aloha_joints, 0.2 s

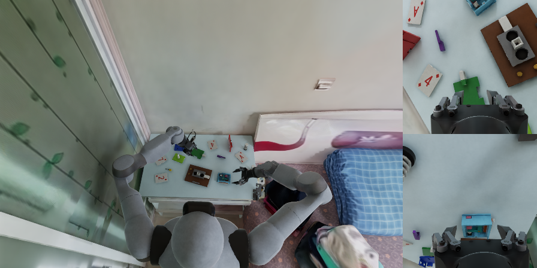R joints 33 41 -114 80 -114 -20 34, 472 -194 40, 9 71 -70, -99 13 0, 78. L joints -22 -60 69 -65 -6 -6 56, 624 70 97, 13 -32 -94, -75 59 -30, 44. Camera -103 -24 1396, 56 3 -83, 3 -100 -2
[-0.381, -1.053, 1.206, -1.133, -0.112, -0.110, 0.986, 0.49, 0.579, 0.707, -1.995, 1.392, -1.983, -0.344, 0.602, 0.87]

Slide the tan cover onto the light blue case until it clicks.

[-0.398, -1.035, 1.225, -1.122, -0.066, -0.144, 0.978, 0.49, 0.579, 0.707, -1.995, 1.392, -1.983, -0.344, 0.602, 0.88]
